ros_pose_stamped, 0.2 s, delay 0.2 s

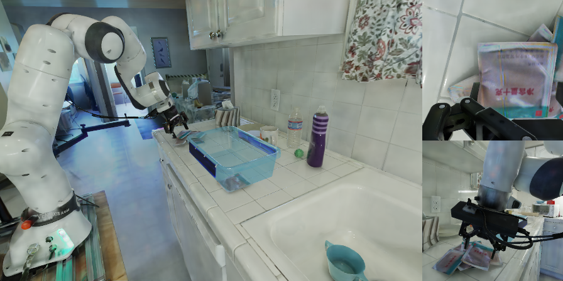R 568 316 45, 28 -13 -95, 94 24 24, 88. Camera 156 -695 438, 47 79 -38, 84 -53 -7
pose: {position: {x: 0.5677, y: 0.3155, z: 0.0447}, orientation: {x: 0.615, y: 0.773, z: 0.036, w: 0.152}}
gripper: {position: 0.0877}

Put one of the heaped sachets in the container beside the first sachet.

pose: {position: {x: 0.5660, y: 0.3154, z: 0.0426}, orientation: {x: 0.615, y: 0.773, z: 0.034, w: 0.152}}
gripper: {position: 0.0564}
